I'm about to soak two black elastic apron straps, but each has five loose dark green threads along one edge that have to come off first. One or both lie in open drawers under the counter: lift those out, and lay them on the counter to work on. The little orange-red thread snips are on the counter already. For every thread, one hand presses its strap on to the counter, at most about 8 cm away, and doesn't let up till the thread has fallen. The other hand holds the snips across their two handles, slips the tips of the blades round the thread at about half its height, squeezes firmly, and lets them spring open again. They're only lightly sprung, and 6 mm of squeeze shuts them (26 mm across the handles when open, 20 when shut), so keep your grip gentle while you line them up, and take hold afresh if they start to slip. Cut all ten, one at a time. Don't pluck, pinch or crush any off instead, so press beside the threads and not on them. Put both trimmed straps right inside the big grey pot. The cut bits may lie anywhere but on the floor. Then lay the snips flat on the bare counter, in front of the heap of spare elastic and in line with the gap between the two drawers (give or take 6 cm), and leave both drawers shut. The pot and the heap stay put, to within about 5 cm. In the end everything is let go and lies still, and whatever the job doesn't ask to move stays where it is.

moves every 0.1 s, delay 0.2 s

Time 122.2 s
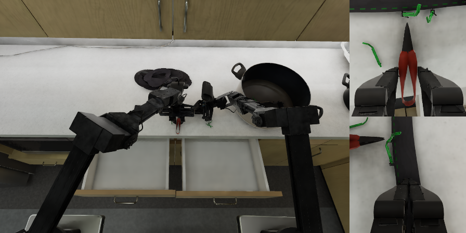C562 R524688357426566511515500599000 L510687339513599498599486491020

R503507495 L505500498
R503508494 L508500497
R503507495 L510500496
R503507495 L510500497
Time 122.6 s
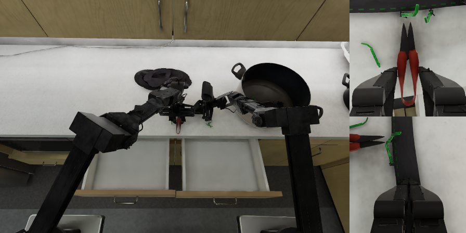C562 R524688357426566511515500599000 L510686339514599498599486492024

R503507495 L512502496
R502507494 L512503496
R502507495 L512505495
R502507494 L512508495
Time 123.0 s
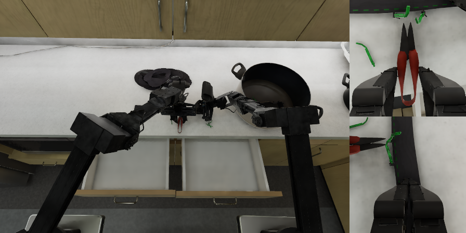C562 R524688357426566511515500599000 L513684340515599499599485492024

R503507495 L508511493
R502507494 L504513492
R502507495 L503512493
R502507494 L502513493
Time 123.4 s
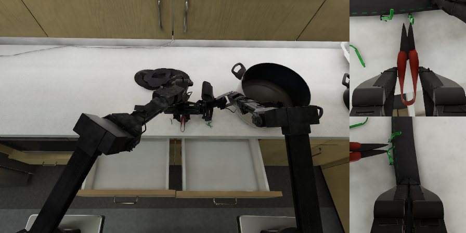C562 R524688357426566511515500599000 L515683340515599500598485491024

R503507495 L502513493
R503507495 L501513493
R503507495 L502509494
R503507495 L502505496
R502507495 L501503498
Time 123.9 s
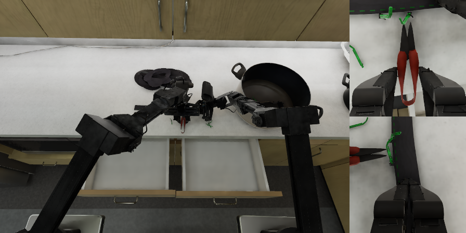C562 R524688357426566511515500599000 L516686339514599498599486491024

R503507495
R503507495
R503507495
R503507495
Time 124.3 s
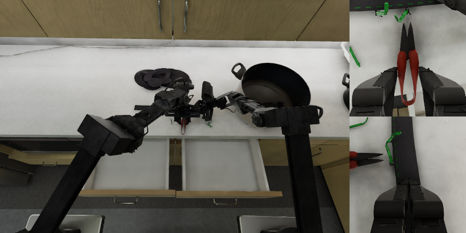C562 R524688357426566511515500599000 L516686338514599498599486491024

R503507495
R502507495
R503507495
R503507495
R503507495
R502507495
R502507495
R502507494
R503507494
R503507495
R503508494
R503507495
R503507495
R503507495
R503507495
R503507495
R502507495
R502507495
R503507495
R502507494
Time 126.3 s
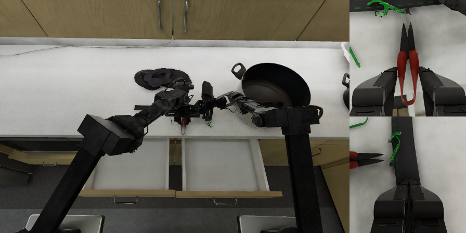C562 R524688357426566511515500599000 L516686338514599498599486491024

R502507495
R503507495
R503507495
R502508494
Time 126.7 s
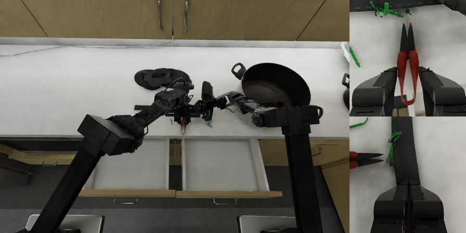C562 R524688357426566511515500599000 L516686338514599498599486491024

R503507495
R503507495
R502507495
R503507495 L496500501
R502507495 L492499503
R503507495 L490500503
R503507495 L492498504
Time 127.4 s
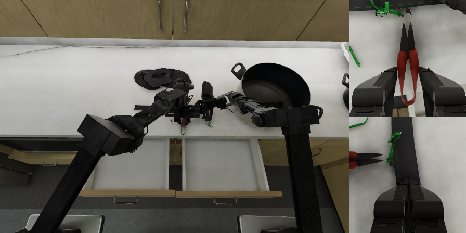C562 R524688357426566511515500599000 L515687338513599498599486491024

R502507495 L492495505
R503507495 L493493506
R502507495 L493493506
R502507495 L492491507
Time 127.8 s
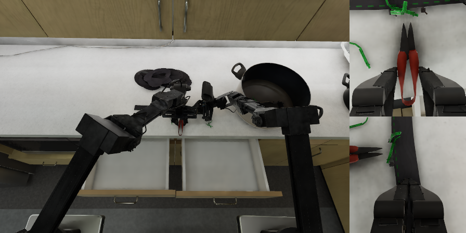C562 R524688357426566511515500599000 L512689338513599497599487492024

R503507494 L495489507
R503507494 L498488507
R502507494 L500487507
R502508494 L500487507
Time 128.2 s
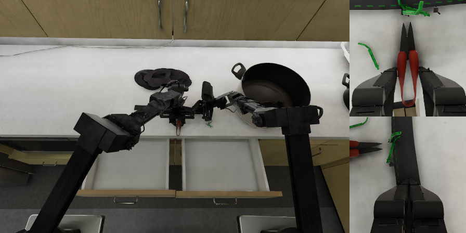C562 R524688357426566511515500599000 L510690338513599496599487492024

R503508494 L500487507
R503507495 L500487507
R502507495 L501489506
R503507495 L501493504
R503507494 L501496502
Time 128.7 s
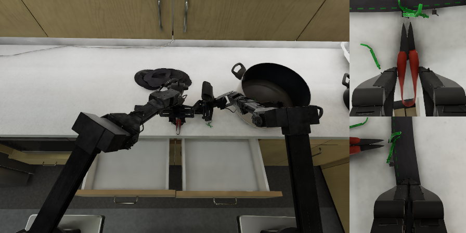C562 R524688357426566511515500599000 L510688339513599498599486492024

R502507494 L501498500
R502507494
R503508494
R502507494
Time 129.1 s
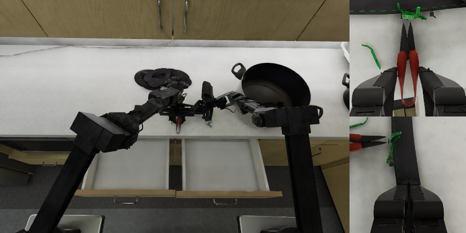C562 R524688357426566511515500599000 L510687340514599498599486492024

R502508494
R503508494 L501500502
R503507495 L501499504
R503508494 L501500506501500501500
R503507495 L501502507
R503507495 L500504505
R503507495 L499508501
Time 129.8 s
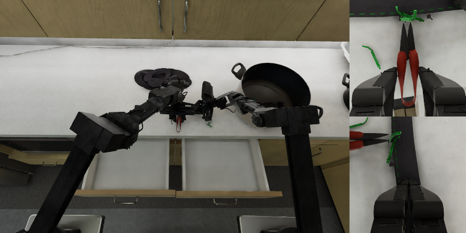C562 R524688357426566511515500599000 L511684342514599499599486491024

R502507495 L498510499
R503507495 L498511498
R502507495 L498511498
R503507495 L498509498
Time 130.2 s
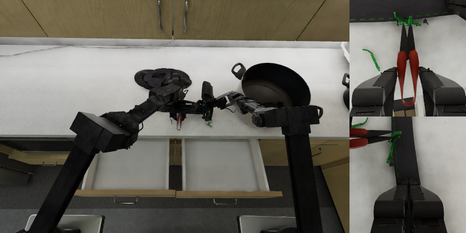C562 R524688357426566511515500599000 L511684342514599500599486490024

R503507495 L498506499
R502507495 L499504499
R503507495 L499502500
R503507495
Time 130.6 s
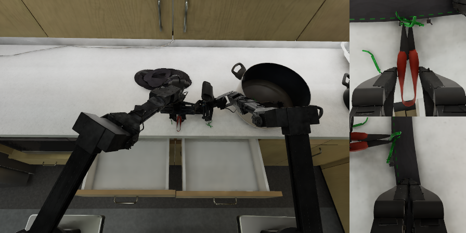C562 R524688357426566511515500599000 L511686342513599499599487491024

R502507495
R502507495
R503507495
R502507494
R502507495 L500500500500500500482
R503507495 L500500500500500500482
R503507495 L500500500500500500485
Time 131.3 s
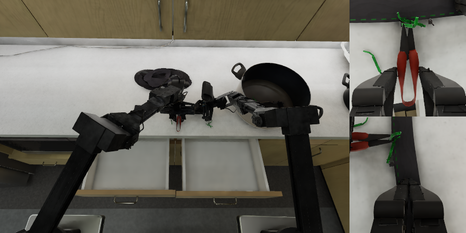C562 R524688357426566511515500599000 L510686342513599499599487491022

R503507494 L500500500500500500486
R502507495 L500500500500500500504
R503507495
R502507495 L500500500500500500491
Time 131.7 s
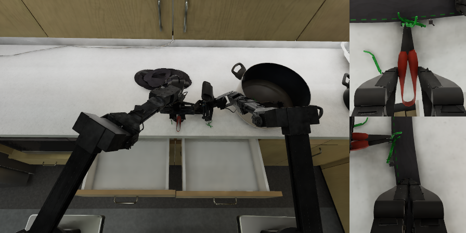C562 R524688357426566511515500599000 L510686342513599499599487491022

R503507494 L500500500500500500489
R503507494 L500500497500500500504
R502507494 L500500494499500500505
R503508494 L500499492
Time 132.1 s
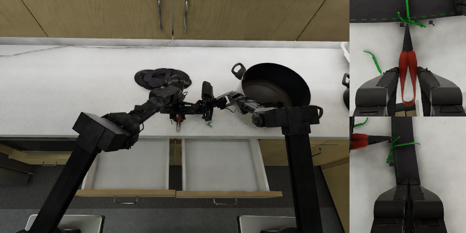C562 R524688357426566511515500599000 L510686342513599499599487491020

R503508494 L501497491499500499500
R503508494 L502494494
R503507495 L503490498
R503508494 L504487502
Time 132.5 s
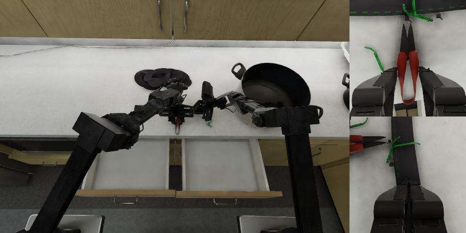C562 R524688357426566511515500599000 L509690339512599497599487492024

R503507495 L505487502
R503507495 L503488502
R502507494 L503490502
R503507495 L502494500
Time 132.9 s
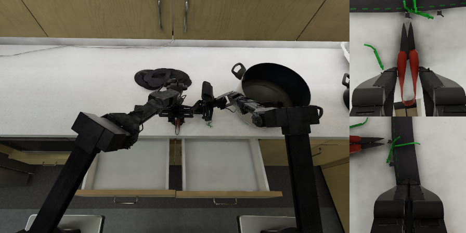C562 R524688357426566511515500599000 L509688339513599497599487492024

R503507495 L501498499
R502507495
R503507495
R503507494
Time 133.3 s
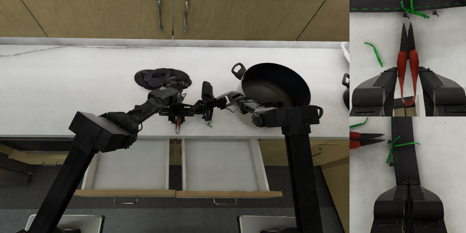C562 R524688357426566511515500599000 L510686339514599498599486492024

R503507495
R502508494
R503507495
R501501500 L495499500
R499496504 L489499500
R500489500 L478500501
R501481499 L469500503
R494478500500501501500 L461501506
R485477503501504501500 L458501507
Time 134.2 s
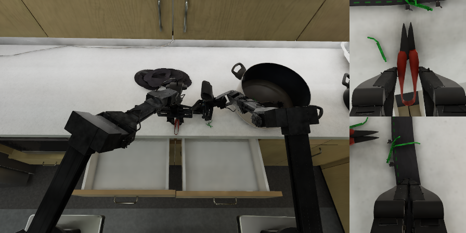C562 R524688357427568509515502599000 L506686338514599498598486489024

R471480505502507502500 L463501505
R460484505502509502500 L470501505
R455485506502510502500 L473502504
R457487506502510502500 L479502504
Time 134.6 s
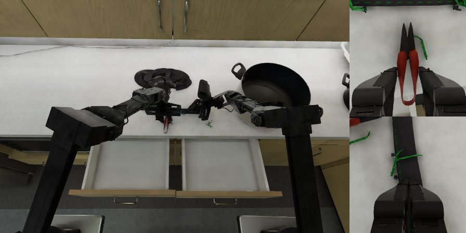C562 R517686357427567515522503598000 L494686340514599498599486490024

R464489506502509502500 L483502504
R471489507502508502500 L486502503
R478490507501507501500 L489502502
R482491506501506501500 L491502501
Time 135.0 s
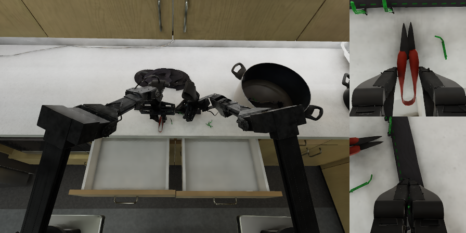C562 R503686358429566523532502595000 L489686341514599498599486490024

R485490506502505501500 L491502501
R488491505502504501500 L492502502
R489493504501503501500 L493502502
R491494504 L494503501
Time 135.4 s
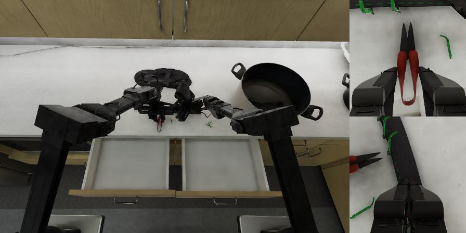C562 R498685359430566528538502592000 L488686341514599498599486490024

R490495504501502501500 L495502502
R489497503 L494502502
R491497503501502501500 L496502501
R494497502 L497502501
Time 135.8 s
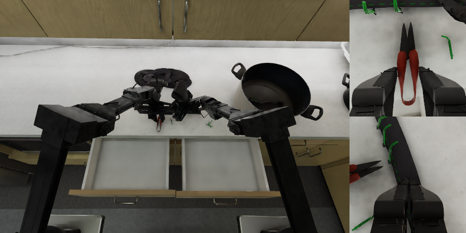C562 R496685359431566529540501592000 L487686341514599498599486491024

R497496503 L499502499
R498496503 L500502499
R498496503 L500502499
R499496503 L500502499
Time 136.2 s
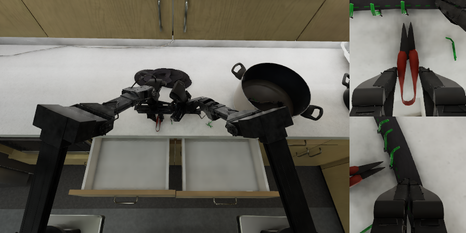C562 R495686359431566530541501591000 L487686342514599498599486492024

R499497502 L500502499
R498497501 L500502499
R499497502 L500502499
R499498501 L500502499
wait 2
